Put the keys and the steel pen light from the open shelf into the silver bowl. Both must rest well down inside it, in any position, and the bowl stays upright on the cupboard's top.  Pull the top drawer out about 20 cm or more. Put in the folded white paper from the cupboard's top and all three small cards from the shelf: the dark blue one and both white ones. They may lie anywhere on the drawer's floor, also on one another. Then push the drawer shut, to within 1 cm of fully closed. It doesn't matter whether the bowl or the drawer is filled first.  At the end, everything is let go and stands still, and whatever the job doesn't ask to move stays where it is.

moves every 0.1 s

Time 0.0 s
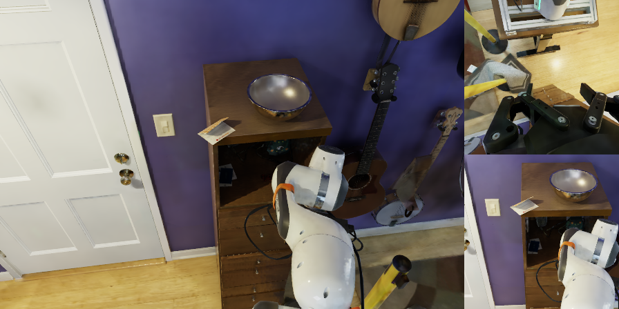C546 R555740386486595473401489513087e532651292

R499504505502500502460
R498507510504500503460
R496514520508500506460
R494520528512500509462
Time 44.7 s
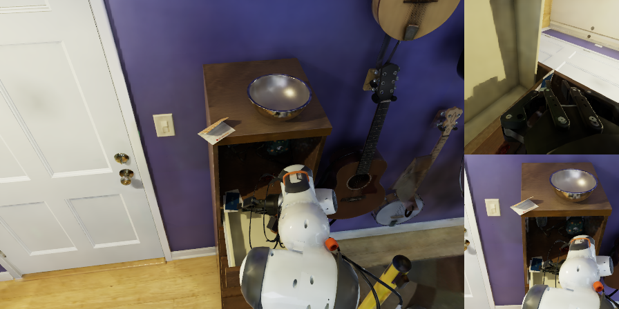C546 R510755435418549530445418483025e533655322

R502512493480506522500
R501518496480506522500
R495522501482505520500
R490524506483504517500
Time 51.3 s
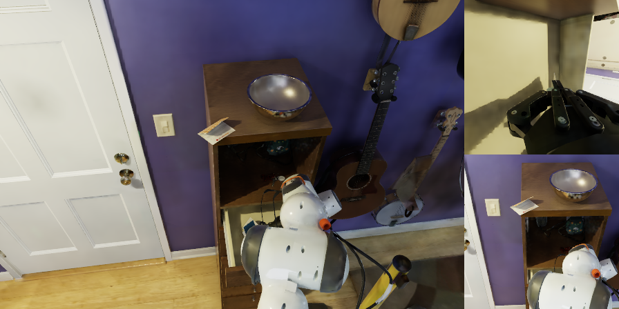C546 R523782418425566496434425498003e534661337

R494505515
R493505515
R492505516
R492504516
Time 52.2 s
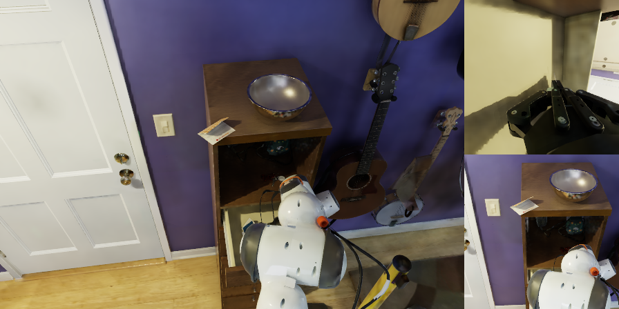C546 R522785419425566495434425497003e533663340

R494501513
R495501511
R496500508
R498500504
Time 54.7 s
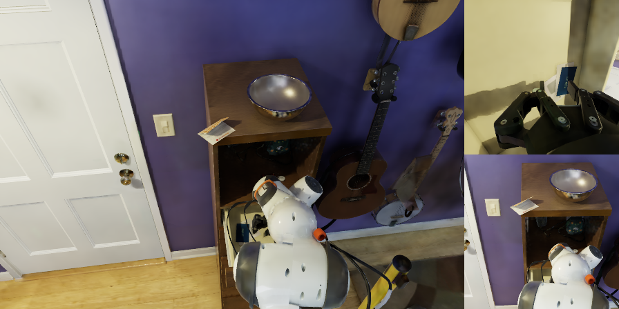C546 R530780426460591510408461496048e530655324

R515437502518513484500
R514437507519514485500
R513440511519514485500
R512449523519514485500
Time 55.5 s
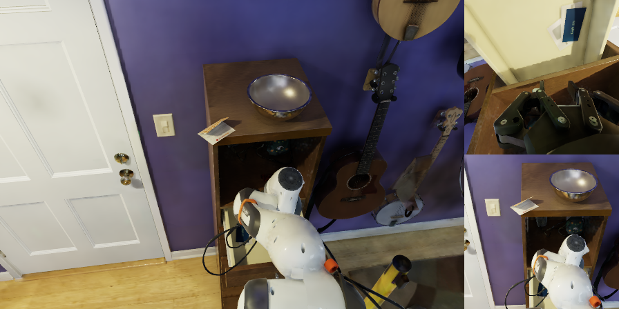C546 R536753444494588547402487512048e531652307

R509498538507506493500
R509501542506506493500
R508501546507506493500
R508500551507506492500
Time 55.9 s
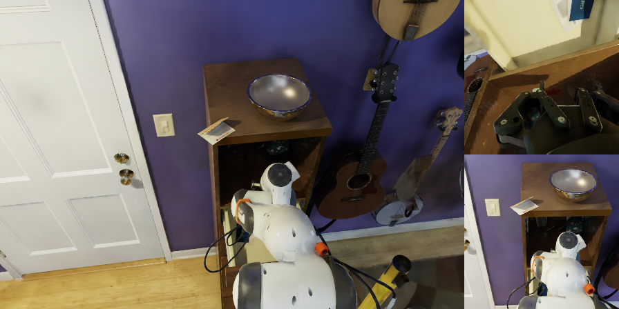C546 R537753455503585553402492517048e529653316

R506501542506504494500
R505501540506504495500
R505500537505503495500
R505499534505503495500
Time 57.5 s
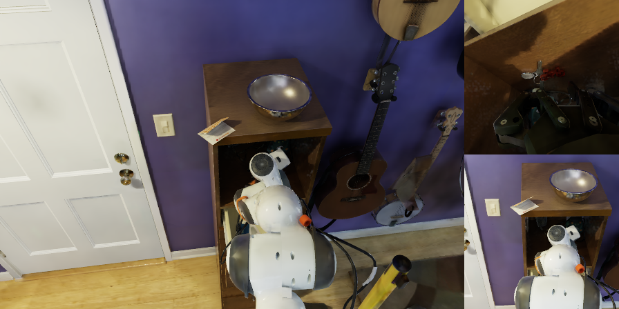C546 R539754477515579560403499525048e526660334

R502497503
R502497503
R502497502
R501498502
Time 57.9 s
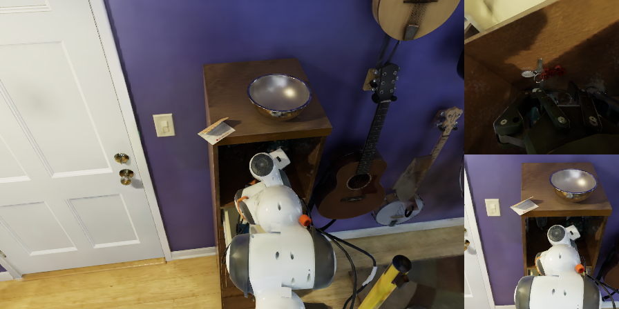C546 R539754477516578561403500525048e526660335

hold
hold
hold
hold
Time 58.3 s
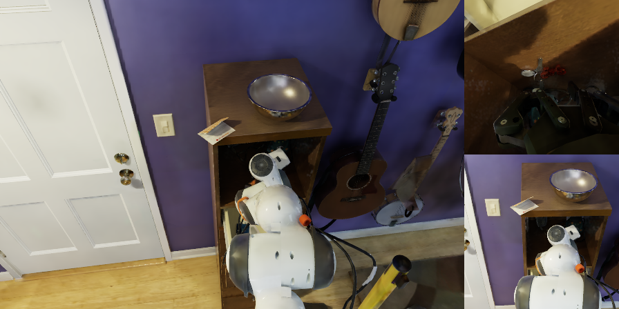C546 R539754478516577561403500525048e526660335

hold
R501506501499500500518
R501512502499500500518
R501516503499500501515
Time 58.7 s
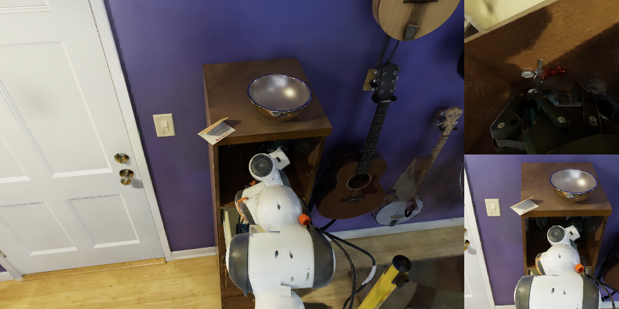C546 R539755478516578561403501525063e526660335

R501517504499500501506
R501515504
R501510504
R502508504
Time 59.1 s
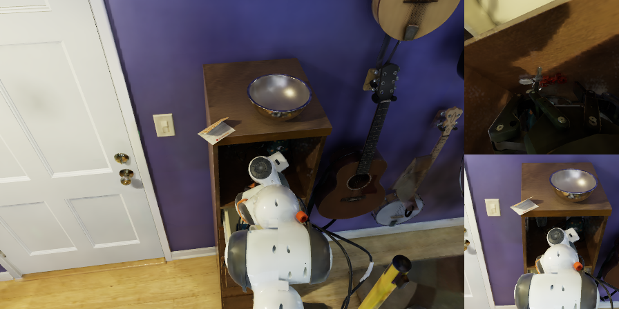C546 R539760479516578560403501524066e526662338

R502507503
R502508503
R502509502
R502507502
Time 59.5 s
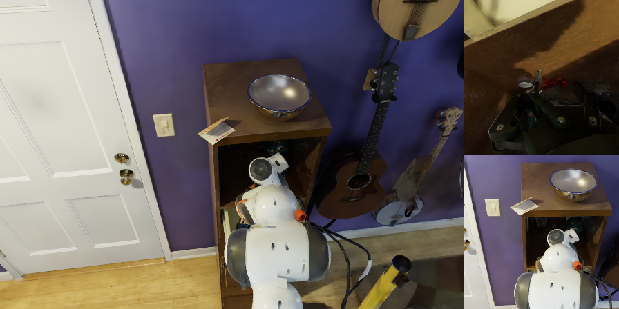C546 R539762479516578560403501524066e525663340

R501505502
R501502501
hold
hold
hold
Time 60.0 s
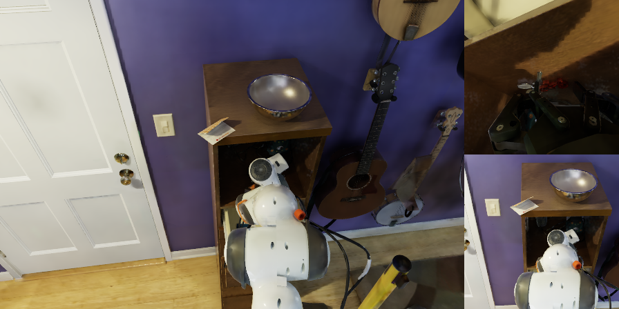C546 R539763480516578560403501524066e525663340

R501501500500501501460
R501501500500500501460
R501502499500500501460
R499503498499500500460
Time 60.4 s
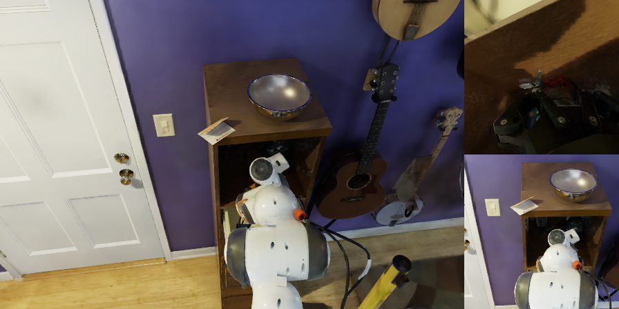C546 R540762480516578561403499526048e525663340

R499504497499499500460
R499504497499499500460
R500496494499499500460
R500489491
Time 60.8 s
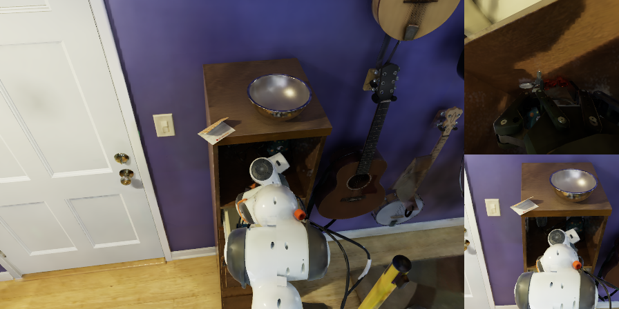C546 R540762480515578561403499525048e525663340

R501477482
R502466473
R504463459498498500490
R505465448497498500490
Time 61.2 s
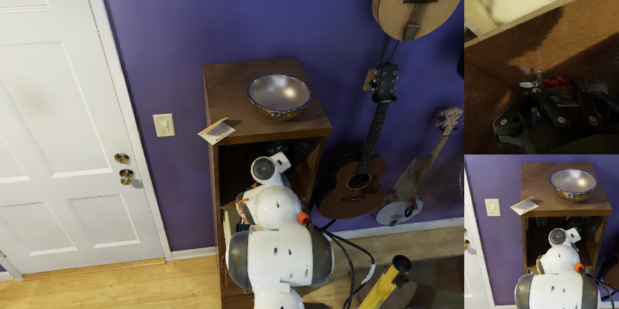C546 R540757476515578561403499525048e526660335

R506470440497497500490
R503478450497497500490
R503482448497497500490
R504483447497497500490
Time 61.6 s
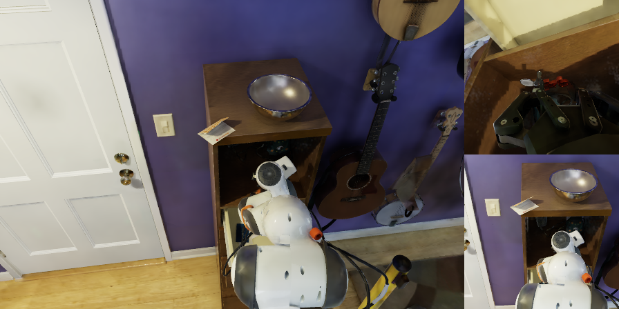C546 R542752464513579560403499522048e529655323

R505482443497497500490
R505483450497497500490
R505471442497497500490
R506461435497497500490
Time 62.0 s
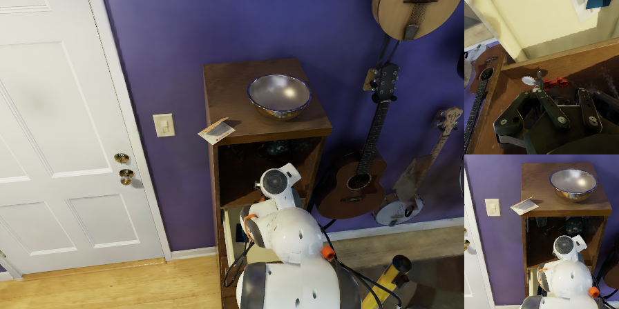C546 R543749452512581558402500520048e532652311

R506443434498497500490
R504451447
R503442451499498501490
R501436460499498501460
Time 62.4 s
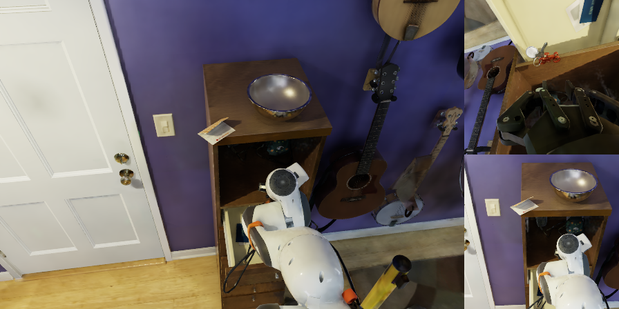C546 R545735440511582557402500518034e535652292

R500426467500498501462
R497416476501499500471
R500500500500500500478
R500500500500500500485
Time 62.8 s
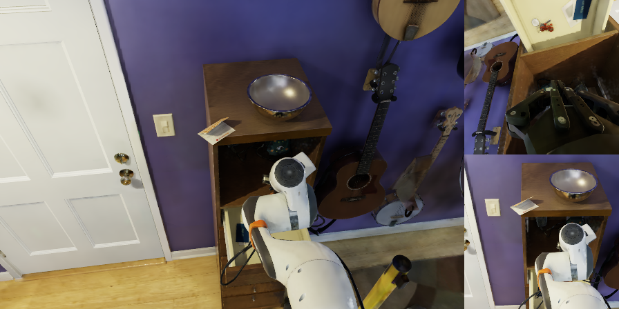C546 R544720434510581558402499518003e536653280

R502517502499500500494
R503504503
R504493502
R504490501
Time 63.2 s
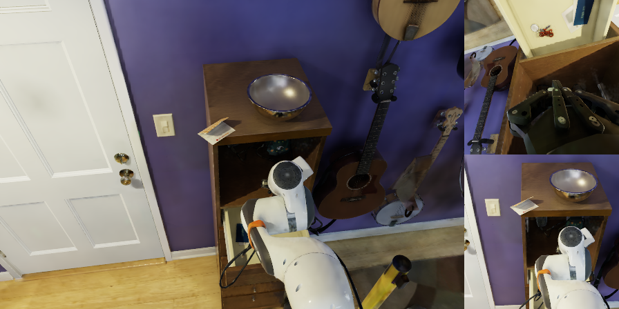C546 R544725435510582556402499518000e536653283

R505490501
R506498501501501500500
R507507501500502500500
R509522502498504500500
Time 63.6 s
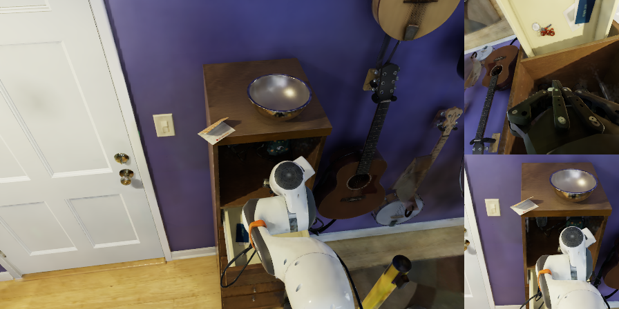C546 R546726435510582556402499519000e535653284

R510536504497505500500
R508534504498505501500
R508539506498506501500
R508541506497507501500
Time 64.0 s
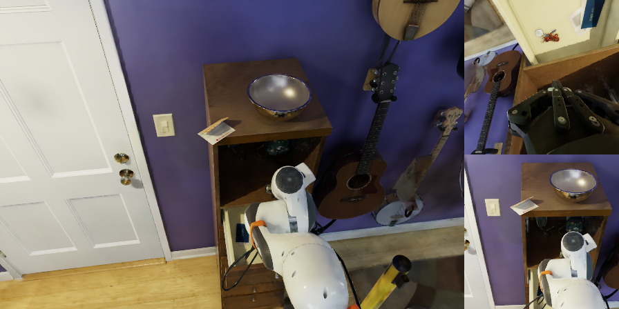C546 R549736436512584553402500522000e534652289

R509545506497508501500
R507534505498507501500
R508536505498507501500
R509538505498507501500
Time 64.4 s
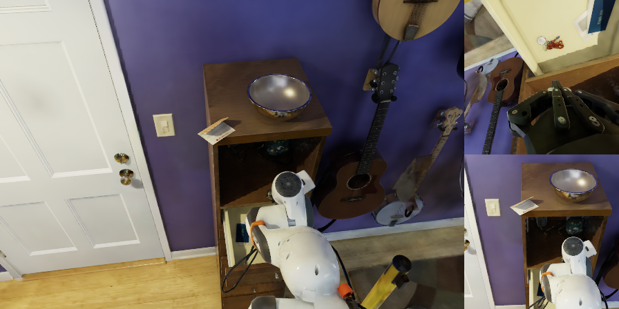C546 R551747437513586550404499528000e533651297

R510543505497507501500
R508535504498506500500
R508537505497506500500
R508539506497507500500
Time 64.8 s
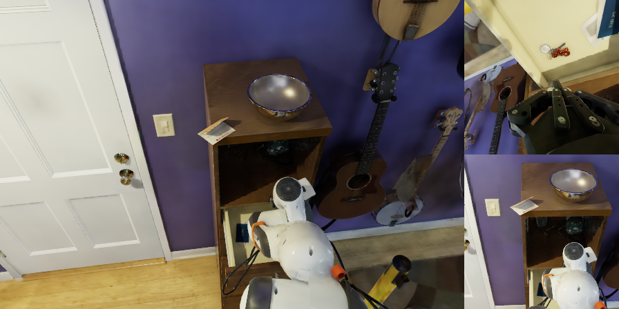C546 R554759437514588546406498533000e532652306

R510543507497507500500
R508534508498506499500
R509536510498506499500
R509538511498506500500
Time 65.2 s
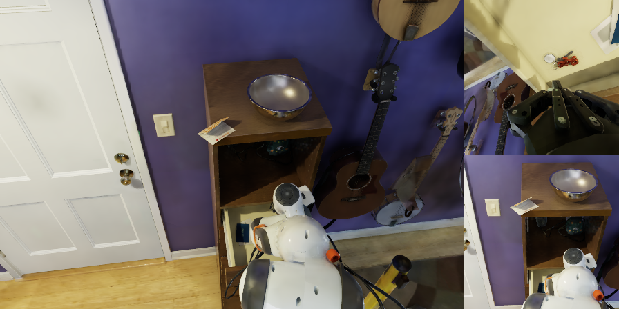C546 R556770438516589542408499538000e532653315

R509538511498506500500
R509538513498505500500
R508537514498505500500
R506533514498504500500
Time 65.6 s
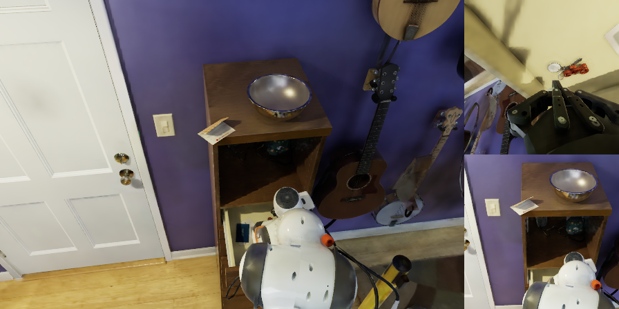C546 R558781439517591538409499542000e533656325

R504529513498503500500
R503525511
R501521509
R500519507
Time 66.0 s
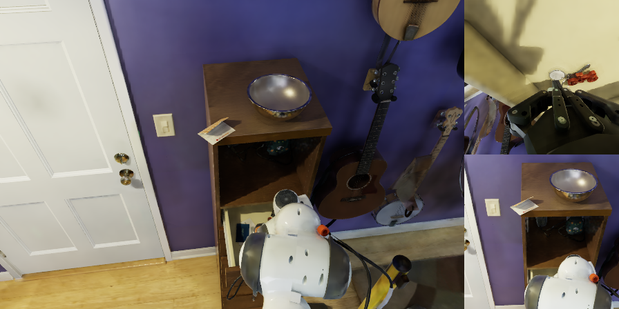C546 R559789441517592536410499543000e533659332

R500518506
R501513505
R501510503
R499510498497500500500
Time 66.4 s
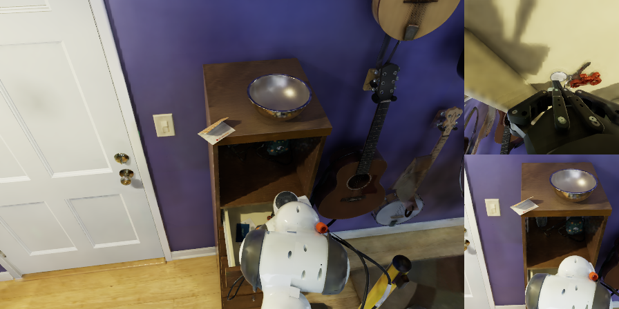C546 R559791442517591538410498544000e533660334

R498509494496499500500
R497509491495499500500
R496509488494498501500
R496509485493498501500
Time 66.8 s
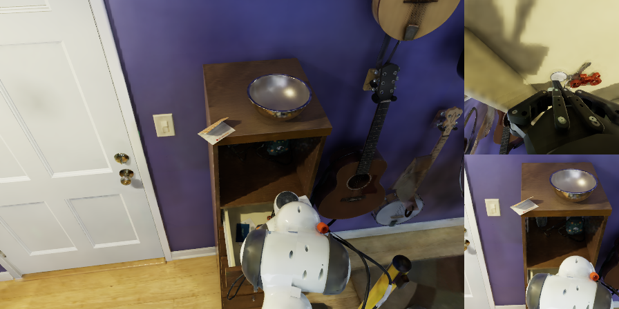C546 R559791442516591538410498543000e533660334

R495509482492498501500
R494509479491497501500
R494510476491497501500
R493510474491497501500
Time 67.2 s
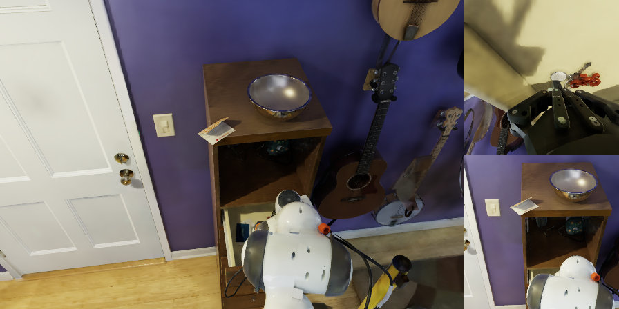C546 R559791441514592536409498541000e534660334

R493510473491498501500
R493510471490498502500
R492510470490497502500
R492511469490497502500
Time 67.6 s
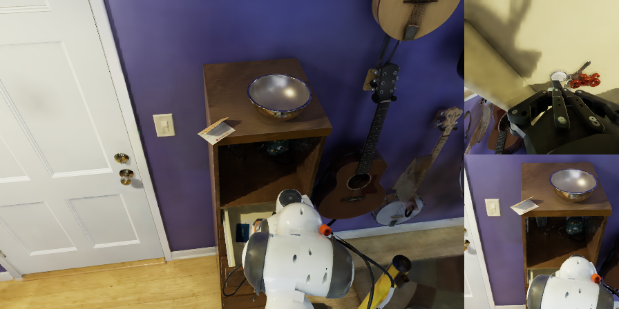C546 R559791439512594533408499538000e534659332

R492511469490497502500
R492511468490497502500
R492511468490497502500
R491511468490497502500
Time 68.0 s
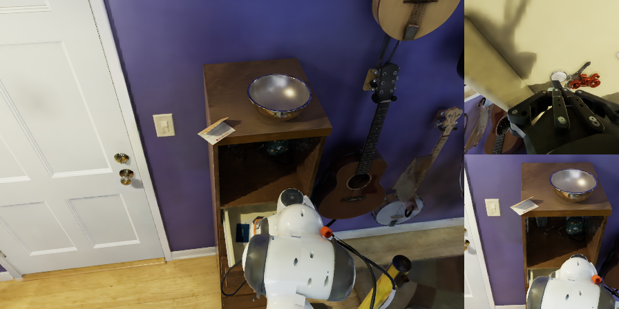C546 R558791436511595530407499536000e534658331

R491511468491498502500
R491511468491498502500
R491511468490497502500
R491511468490497502500
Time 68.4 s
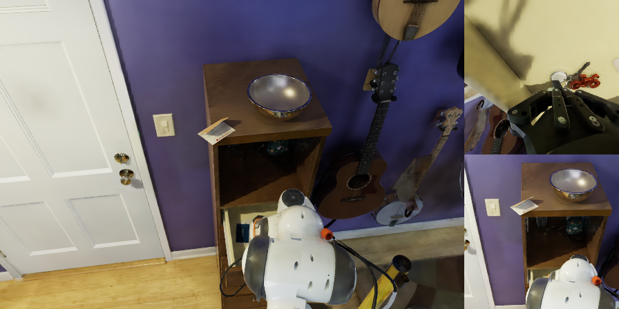C546 R557791434509596528406499534000e534657329

R491512468490497502500
R491512468490497502500
R491512467490497502500
R491512467490497502500
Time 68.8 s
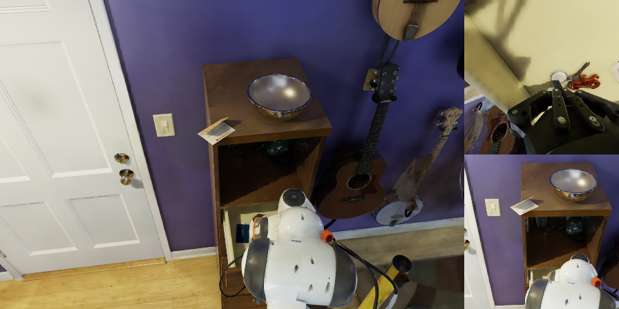C546 R557791431508597524405499532000e534657327

R491512467490498502500
R492504473491497502500
R493496479492497502500
R494486486493495501500
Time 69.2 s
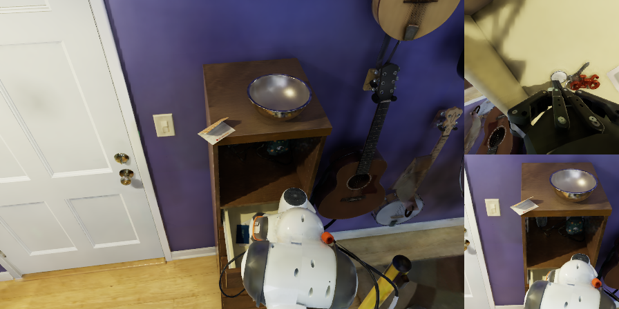C546 R556791427506598520404500529000e533656325

R495476494495493501500
R493471502496488500500
R491470507497483500500
R489473508497480500500
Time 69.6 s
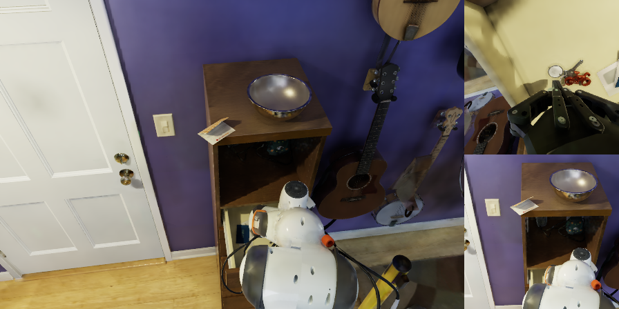C546 R554785428503598518401500517000e533655323

R488478508497478500500
R489483506497481500500
R490486504497484500500
R493490501497490500500
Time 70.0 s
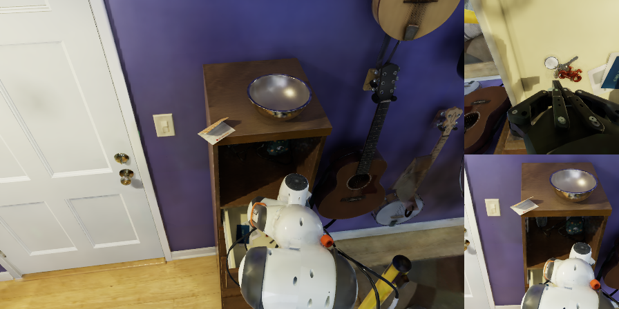C546 R552781431501598517400501499000e532655322

R495492499497495500500
R497494497497498500500
R497495497
R497495497
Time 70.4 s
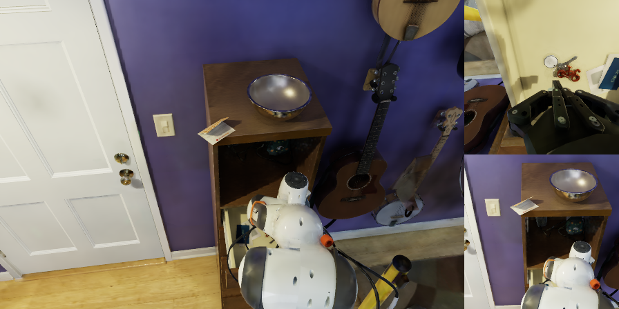C546 R551781431500599516400501496000e532655322

R498495497
R498496498
R499496498
R500497498
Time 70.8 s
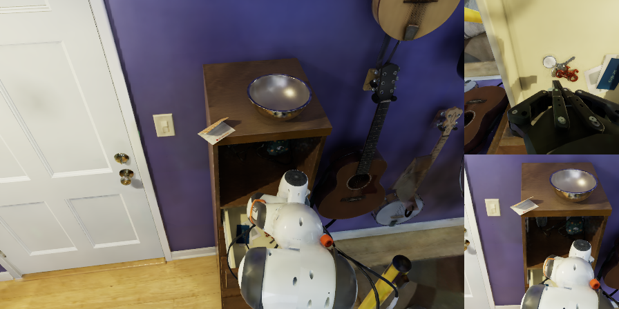C546 R550780431500599515400500496000e532655322

R500498498
hold
hold
hold
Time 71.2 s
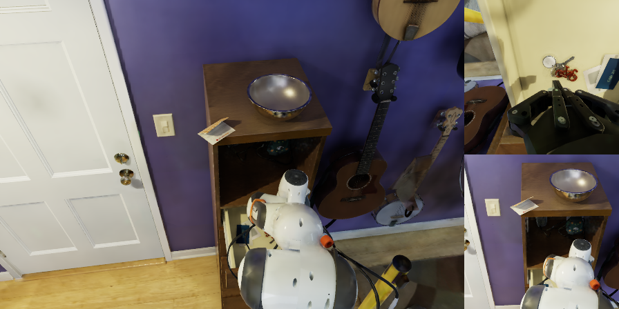C546 R550779431500599515400500496000e532655321

hold
hold
hold
hold
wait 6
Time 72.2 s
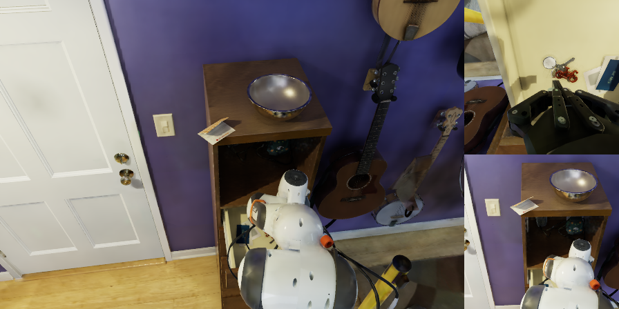C546 R551779430500599514400501495000e532655321

R500501501501497500540
R499501500500495500540
R498502500500489500540
R497503500500484499536
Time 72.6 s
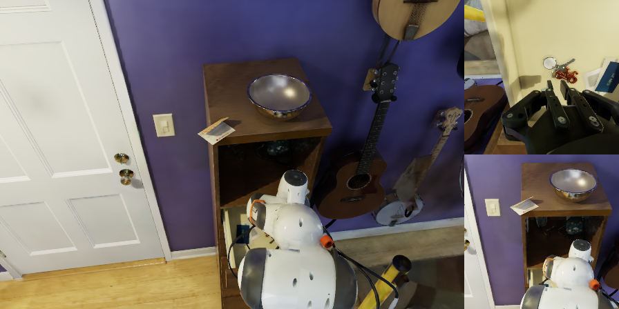C546 R550780430500599514401501490025e532655321

R496504500499479499527
R495505500499475500519
R494506500498473500511
R493507501498472500500
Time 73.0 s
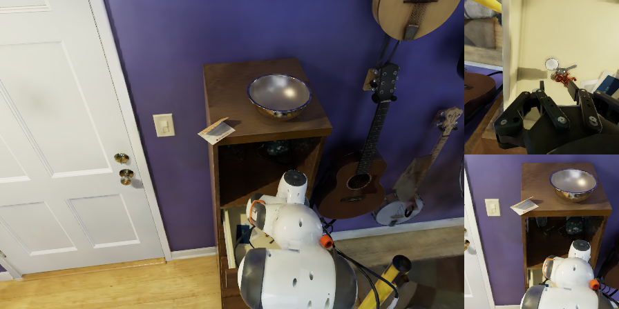C546 R550780429500599513406504467048e532655321

R492508502498472501500
R491509503498471501500
R491509503497471501500
R492509504497471501500
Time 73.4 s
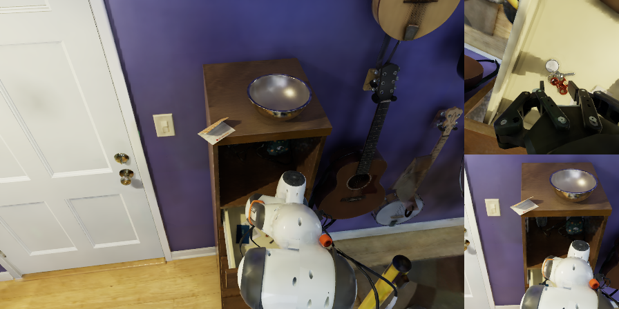C546 R548782428499599510419505442048e532655322

R492509506497471501500
R493508507498471502500
R493508508498472502500
R494508508498472502500
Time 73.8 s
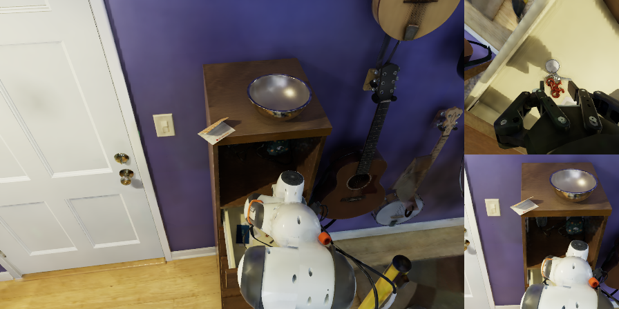C546 R547783427498600507438504422048e532655323

R494508508498473502500
R494509508498474501500
R494509508498475501500
R495510508497476501500
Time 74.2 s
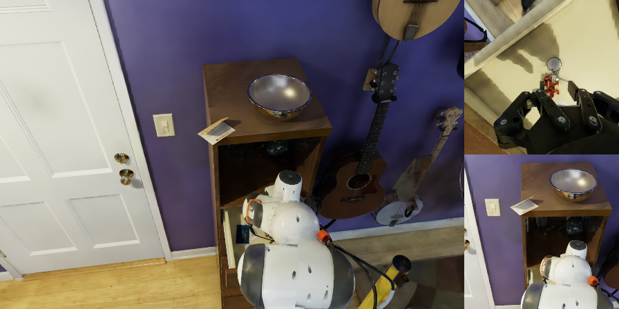C546 R545785427497600505457503410048e532656325

R496510508497478501500
R498511508498480501500
R499512508498482501500
R500513508498484500500
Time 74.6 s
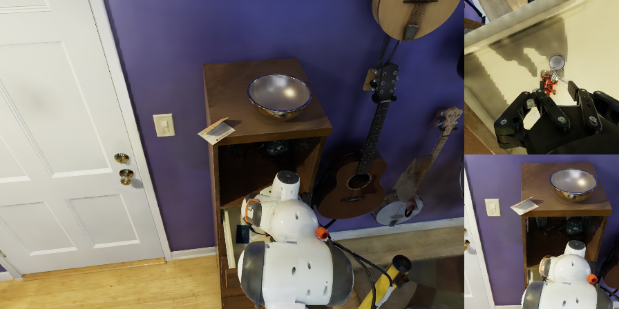C546 R543787426497600502477501403048e532656327

R501511508499488500500
R502511509499492501500
R502512509500494501500
R502513510500495501500
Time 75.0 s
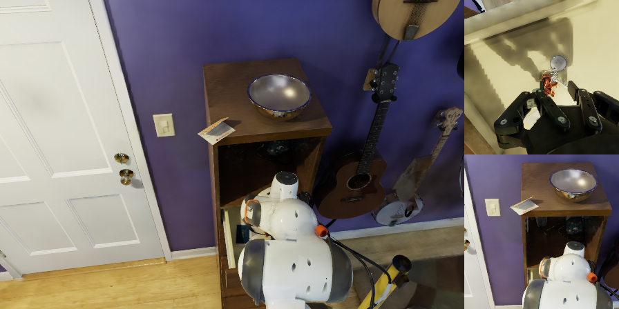C546 R543789426497600501483500401048e532657328

R502514510500495501500
R503512511501496501500
R503510512501497501500
R502509511
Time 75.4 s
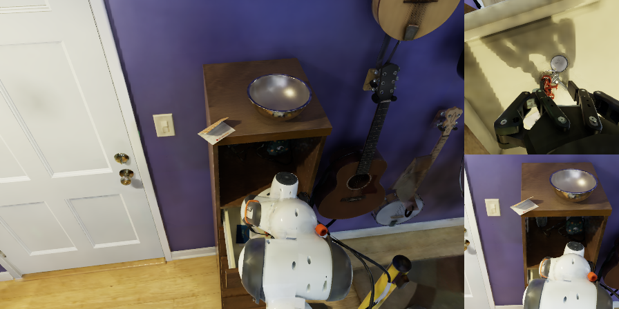C546 R543791426497600500486500401048e533657329

R502509511
R502509510
R502509510
R502509509
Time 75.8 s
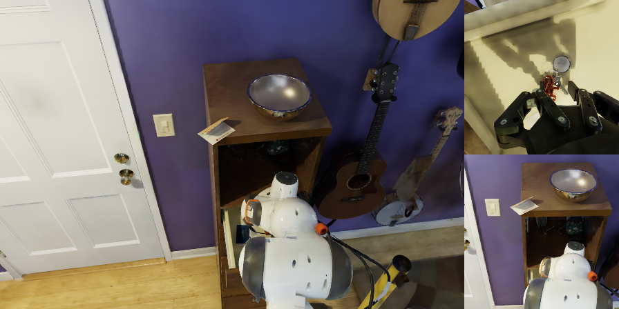C546 R544791427497600500487500401048e533658330

R502508506
R501504505
R500501502
hold
